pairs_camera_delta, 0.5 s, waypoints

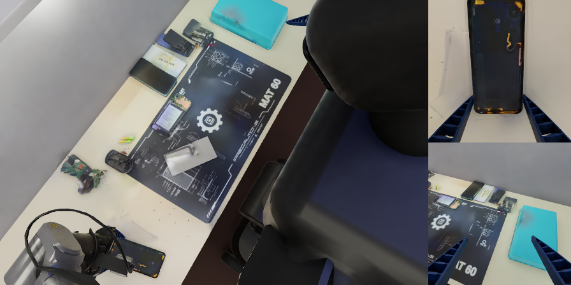R 222 -383 738, -80 0 60, 18 -95 25, 101. L -292 322 784, 24 35 91, -30 91 -27, 75. Camera 855, 0 -28 -96

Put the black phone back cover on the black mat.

L: position x=+18 y=-25 z=-27 rotation rx=-0.2 ry=-1.5 rz=-4.4 grip=-41
